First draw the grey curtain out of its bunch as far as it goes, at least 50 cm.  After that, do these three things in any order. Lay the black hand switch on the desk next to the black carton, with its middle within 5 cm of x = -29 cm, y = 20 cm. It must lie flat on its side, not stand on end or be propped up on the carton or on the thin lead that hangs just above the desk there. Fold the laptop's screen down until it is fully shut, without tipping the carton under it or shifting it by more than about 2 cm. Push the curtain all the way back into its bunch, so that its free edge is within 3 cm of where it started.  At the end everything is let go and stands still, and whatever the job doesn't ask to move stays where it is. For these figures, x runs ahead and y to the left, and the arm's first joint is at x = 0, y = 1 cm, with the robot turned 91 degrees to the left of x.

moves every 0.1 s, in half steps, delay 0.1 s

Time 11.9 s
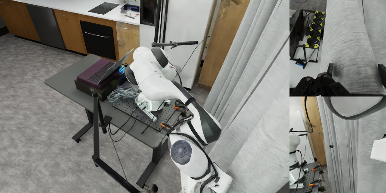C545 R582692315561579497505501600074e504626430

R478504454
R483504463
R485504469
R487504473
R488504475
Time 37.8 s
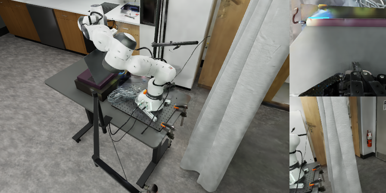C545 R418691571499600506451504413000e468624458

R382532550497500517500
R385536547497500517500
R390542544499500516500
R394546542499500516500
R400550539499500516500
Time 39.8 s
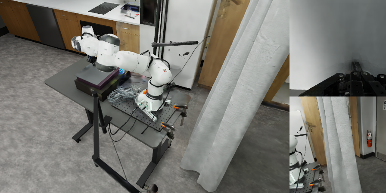C545 R389734587497600503451501413000e448640482

hold
R500498500
R500496500
R499494499
R499492499
R499490499
R497488497
R497488497
R494488497
R494488497
R524454484
R552420470500502500500
R572412458499508501500
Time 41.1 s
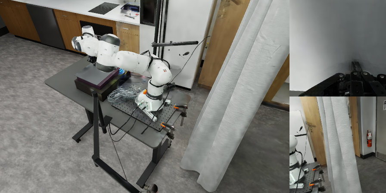C545 R392733587499600504450503413000e448639481

R573412445497512503500
R573426440494516506500
R552446450493514507500
R553456451494516506500
R559460454494518506500
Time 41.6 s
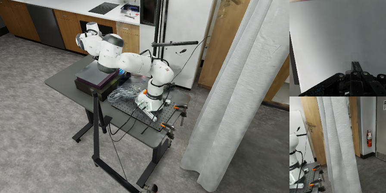C545 R407724582502600506444507418000e454634471

R570458451496520504500
R552462456496516504500
R555464453494516506500
R559466451494518503500e550460463
R570466451494522503500
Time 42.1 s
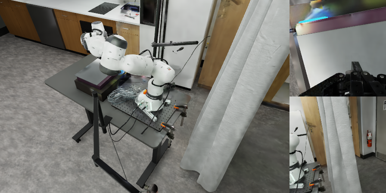C545 R421720577505600507435509424000e459631462

R553470457493518504500
R556470454493518504500
R560472453493518504500
R570470451494520503500
R555474458494516503500
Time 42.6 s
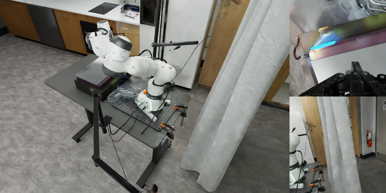C545 R434716572507600506426510433000e465629455

R557474458496518501500
R563474458497520500500
R576472457499522499500
R560476464499516499500
R563476461501516499500
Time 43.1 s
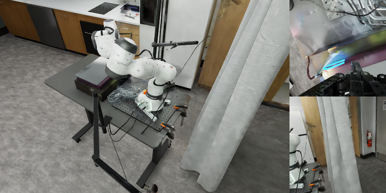C545 R449713566509600504418509443000e472628448

R569476461500518497500
R579474457501522496500e535524447
R563478464500518497500e531520457
R563478461500518497500
R567478460499518499500
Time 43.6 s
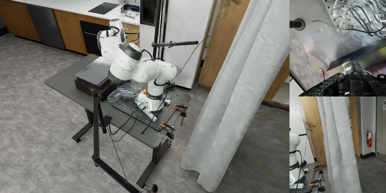C545 R461710561512599504413512452000e476631442

R579476457500520497500
R562478462500516500500
R563480461500518500500
R569478458500520497500
R580476455500522497500
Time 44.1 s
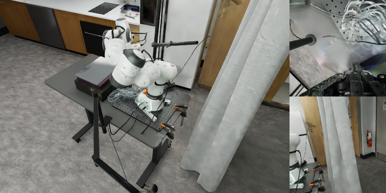C545 R474707556514599502408514463000e480635436

R558482464500516500500
R559482462499520501500
R565482460499524501500
R565482460499526501500
R570482460499532504514
